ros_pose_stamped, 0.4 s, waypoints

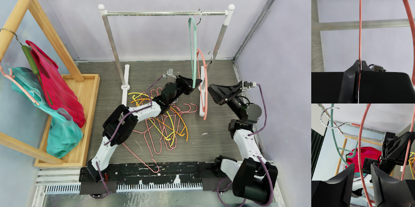R 313 -236 314, 79 57 21, 25 0 -97, 34. L 406 -212 233, 66 -75 7, -4 6 100, 4. Camera -86 28 947, 46 -2 -89, -3 -100 1
right_pose: {position: {x: 0.3130, y: -0.2361, z: 0.3140}, orientation: {x: -0.580, y: 0.245, z: -0.404, w: 0.663}}
right_gripper: {position: 0.0339}
left_pose: {position: {x: 0.4060, y: -0.2120, z: 0.2327}, orientation: {x: 0.637, y: 0.244, z: 0.253, w: 0.686}}
left_gripper: {position: 0.0037}

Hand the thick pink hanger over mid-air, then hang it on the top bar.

right_pose: {position: {x: 0.3334, y: -0.2305, z: 0.3271}, orientation: {x: -0.570, y: 0.252, z: -0.424, w: 0.657}}
right_gripper: {position: 0.0334}
left_pose: {position: {x: 0.4060, y: -0.2117, z: 0.2296}, orientation: {x: 0.640, y: 0.247, z: 0.255, w: 0.681}}
left_gripper: {position: 0.0000}
